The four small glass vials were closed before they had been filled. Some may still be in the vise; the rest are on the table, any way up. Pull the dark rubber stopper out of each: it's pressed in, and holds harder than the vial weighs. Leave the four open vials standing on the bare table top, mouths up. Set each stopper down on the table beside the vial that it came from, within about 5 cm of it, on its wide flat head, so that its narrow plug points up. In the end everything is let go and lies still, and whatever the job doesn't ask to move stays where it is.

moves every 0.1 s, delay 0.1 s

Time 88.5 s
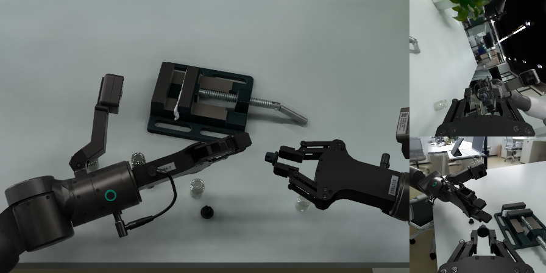C560 R526651332406506534534501594017e616597253 L520650338594489533500405469033e412635253

R501502503505500509500 L503503501492503491500
R501500504503500505500 L502503500496502495500
R501501503e499508499 L501502500
R501498503e501504498
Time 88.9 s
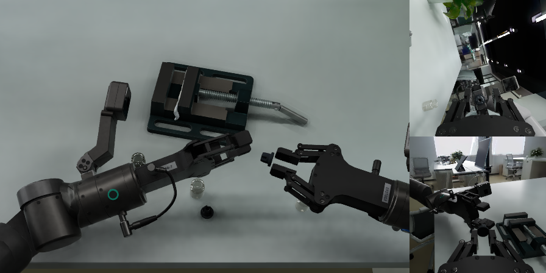C560 R526652332406497533533501594014e613603255 L521651338593483532491403475033e415636254

R502498502
R502498502
R500500500 L500500500
hold
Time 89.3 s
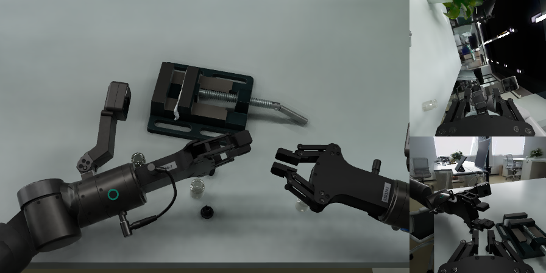C560 R526652332406497534534501594014e613604254 L521651338593483532491403476033e415636254

hold
hold
hold
R500501500498501498500 L498501500502500503500
R499502501497501496500 L495502499504500506500
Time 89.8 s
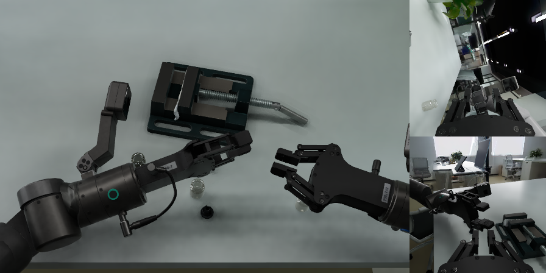C560 R526652332406499534534501594014e613603254 L521651338594484532492404475033e414636254

R498504501496503493500 L489504498507501511500
R496506501495504491500 L485507496509501514500
R495507500494504490515 L482506496510501516500
R495506500494505490516 L482506495510501516500
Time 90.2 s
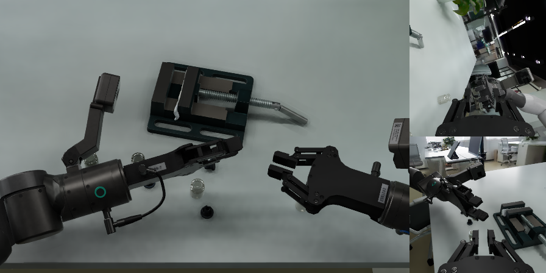C560 R525656333409513539540503592018e616598252 L515654337596499529510407464033e408632253

R495506500494505490511 L482505496511501516500
R495506500494504490500 L483506495511502516500
R495504500494504489500 L483506495511502516500
R496504500494504489500 L483506496510501516500
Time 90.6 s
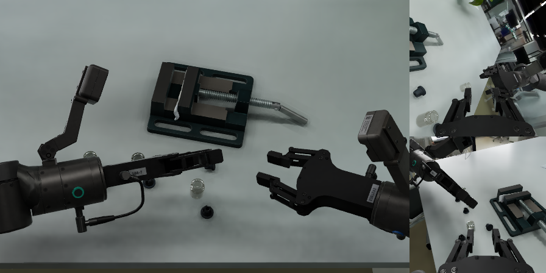C560 R524659333415529543546505589029e617594251 L509656335595515529528417452033e401627252

R496503500495504490500 L483506496510501516500
R497503501495505490500 L484505495510502516500
R497503500494505490500 L485505496510502516500e488492494
R496502500494504490500e500496501 L486504496511501516500e490493493
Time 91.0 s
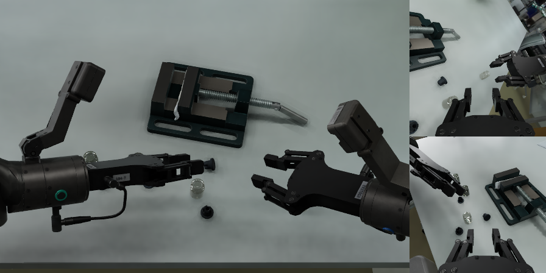C560 R523662333425548546554504584029e618589251 L502660334588535530547436439033e395621250

R496501500494504490500e499496502 L487503497511501515500
R496499501495504491500 L489504495510501515500
R496498500497502494500 L494502497506501509500
R497498500497502494500 L495501497505501509500
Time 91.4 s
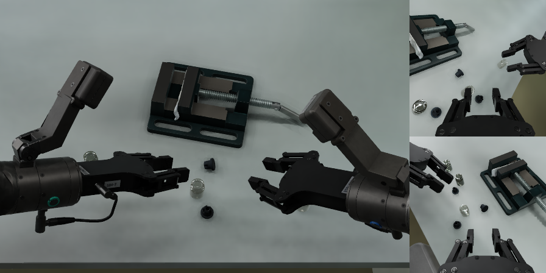C560 R523663333435560546559502581029e617587252 L498661333581547535557454432033e392618249

R498500500495504492500 L492504498507501512500
R497497501497502494500 L495500498506501510500
R497497501498501495500 L495502497507501511500
R499499501497503494500 L494502498510502514500
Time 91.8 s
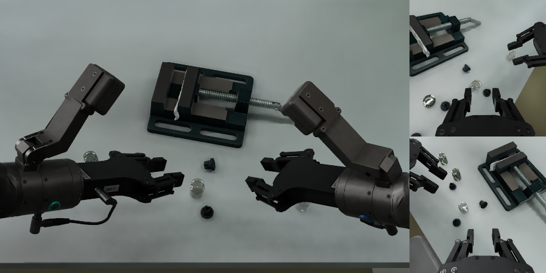C560 R523664333443569545563501578029e616585254 L495662333573557539562470428033e391615249

R497498500498502497500 L495502497510502516500
R497497501 L496500498510501516500
L499499498509502513500
L502499497507502510500
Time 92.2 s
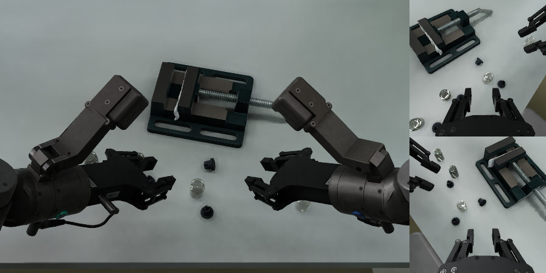C560 R522664333446571545564500577029e615584255 L493663332559566546565494424033e391613251

L502500498503501506500
L503500498
Le501504498
Le500505497
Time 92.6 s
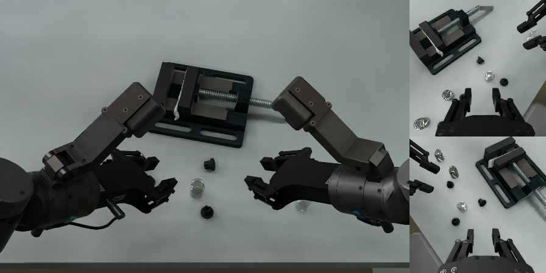C560 R522664333446571545564500577029e615584256 L493663332556568548565500424033e391613252

hold
L500501498
hold
hold
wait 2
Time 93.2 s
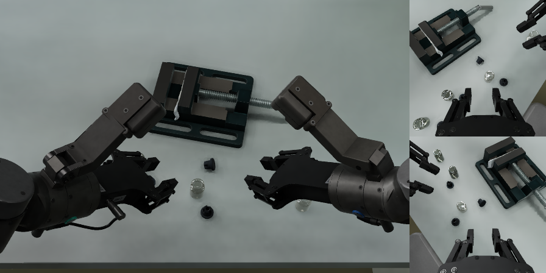C560 R522664333446571545564500577029e615584256 L493663332556568547565500424033e392614251

hold
R499501502500497499500
R498502504499494497500
R496505511498490494500
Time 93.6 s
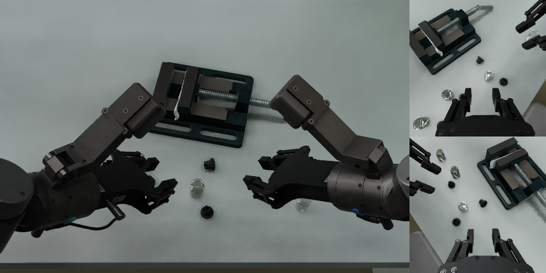C560 R522664333445572543562500579029e613584257 L493663332556568547565500424033e392614251

R494507516498486493500
R494507519498485492500
R496508518498486492500
R495508517498485492500
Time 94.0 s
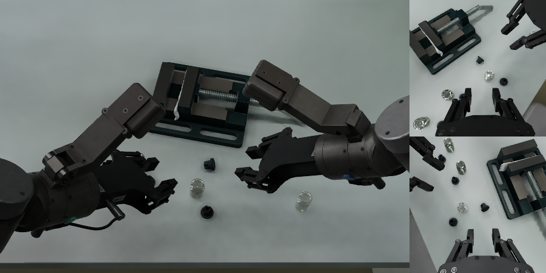C560 R518667339445579527542498591029e604581267 L493663332556568547565500424033e392614251

R496509515498486492500
R498506510499492495500
R499505508499492495500
R499507506498490494500
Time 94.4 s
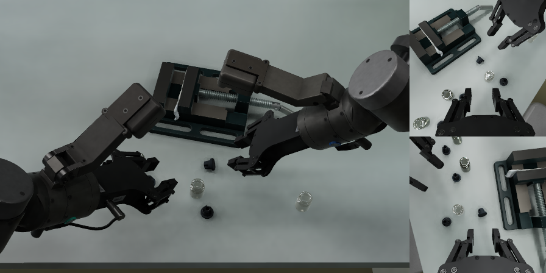C560 R516669342448584516526498596029e593580274 L493663332556568547565500424033e392614251

R497506507499491495500e480504512
R499506506499491495500e481505510
R498507504498489495500
R498506504498490495500
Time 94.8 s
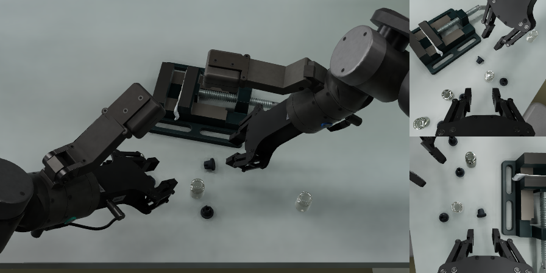C560 R514671344453588506511499599029e585581278 L493663332556568547565500424033e392614251

R500507504498491495500
R500507502498491495500
R501506501499495496500
R502504501
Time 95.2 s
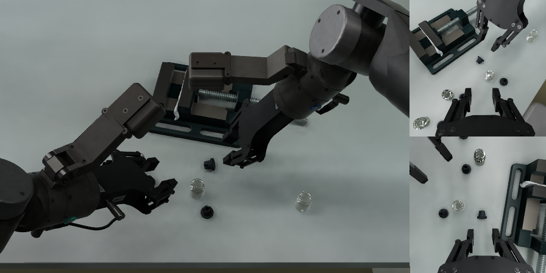C560 R514672345458591500500500600029e577582281 L493663332556568547565500424033e392614251

R503503500
R502503499
R501503499
R501503499
R501502499
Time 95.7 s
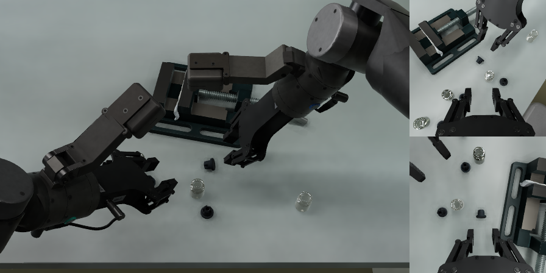C560 R514673345458591499500500600029e576582281 L493663332556568547565500424033e392614251

hold
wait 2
R498505499
R496509499
R492516499
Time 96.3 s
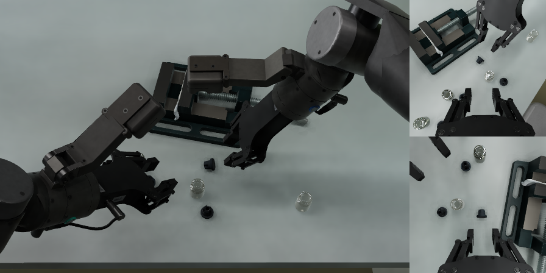C560 R514675345458591499500501600029e575583281 L493663332556568547565500424032e392614251

R491520500
R492519500
R493515501
R496509502
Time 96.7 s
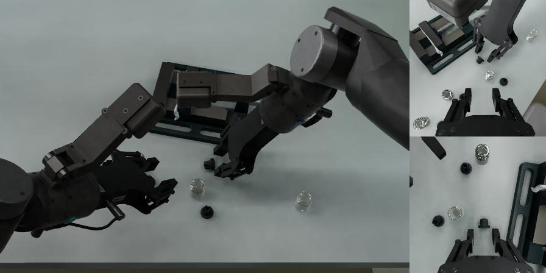C560 R510682345458591499500501600029e573587282 L493663332556568547565500424032e392614251

R497505501
R499502501501500500484
R499501501501500500484
R499500500500500500489
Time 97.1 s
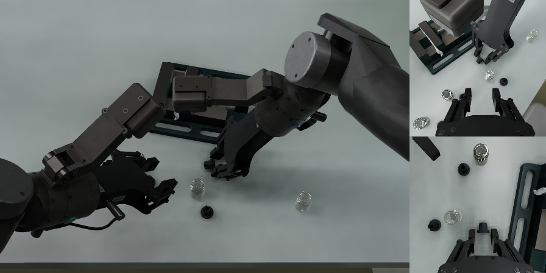C560 R510683345458591500500500600017e572589282 L493663332556568547565500424032e392614251

hold
R500498500 L503499501499500497500
R500496500 L505498501498500494500
R500492500500500500506 L510495504495500489500
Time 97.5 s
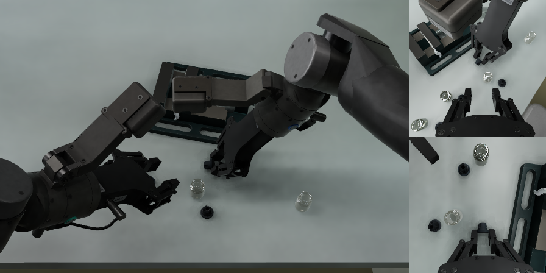C560 R510683345459591500500500600017e572588282 L495662332559566546564496423032e392615251

R499488501 L515492505493501485500
R499487501 L517491507492501484500
R499488501 L517492507492501484500
R501488498500501503500 L518491507492500483500
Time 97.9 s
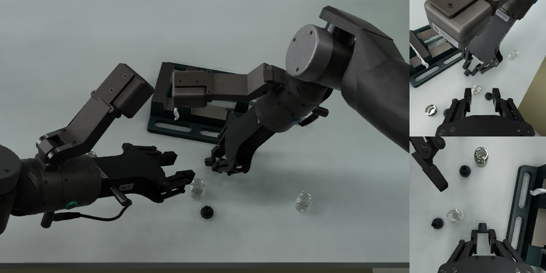C560 R510679345459591500500500600017e574586282 L501658333574555539559474424032e394617252

R503487496499502505500 L518491506492500483500
R510481493498505507500 L517492506492501484500
R514475489497507510500 L517492506492501484500
R517472488497507511500 L516493506492500484500
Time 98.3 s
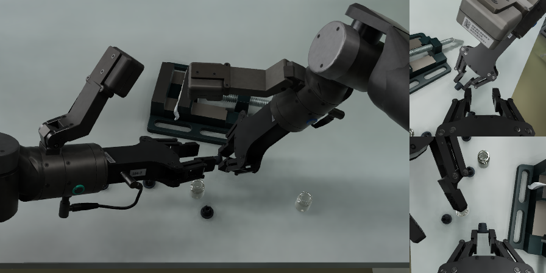C560 R513674342452588499504503600017e581584280 L507655335585541533550455426032e397621253

R516472487497507511500 L515494505492500484500
R514473488498507511500e538501478 L513495505492501484500e517518500
R514475489498507511500e535504478 L512495505492501484500e518518500
R506485492498504508500 L507498504495500490500
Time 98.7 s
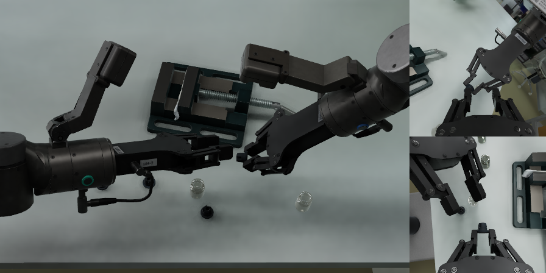C560 R521663337438578502515510598017e597582272 L514651337594521527534435432032e403626254

R505488493498504507500 L507499503495500490500
R505487492498504508500 L509496502494500488500
R508489495498504507500 L508499501495500490500
R505490495498504507500 L507499501496500491500
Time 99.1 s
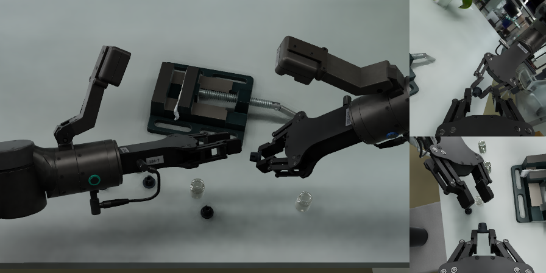C560 R524658335431572503519514597017e604583267 L516650337596509526524427436032e408630254

R504491495498504507500 L507498502495500490500
R504492496499504506500 L507499501495501491500
R502494498499503505500 L505500501497500494500
R501494498498504506500 L505500501496500492500
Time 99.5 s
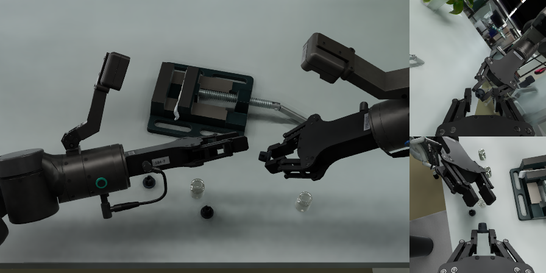C560 R526655333425566505523518596017e608584263 L519649338597499525515421440032e412633255

R502494497498505507500 L506499500494501488500
R503494497498505507500 L506501501494501489500
R502495498498504507500 L505501501495500491500
R501496499498504507500 L504500501495500490500
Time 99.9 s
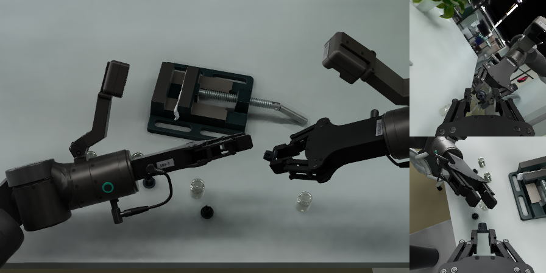C560 R527653332420559508527524593017e611586260 L520648338596486524502416446032e416636255

R500498499499503504500 L503501500497500494500
L502502501
R498498500
hold
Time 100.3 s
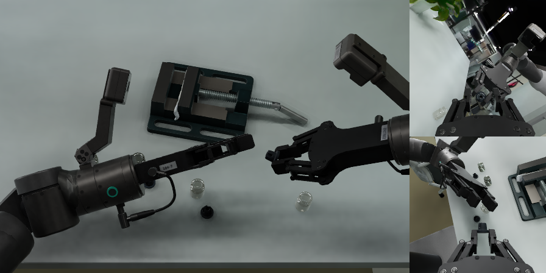C560 R527653332418557510529526592017e612587258 L521649337595482524497415448032e419637255

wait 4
L504500498
L509501496
L513501493
L514503491
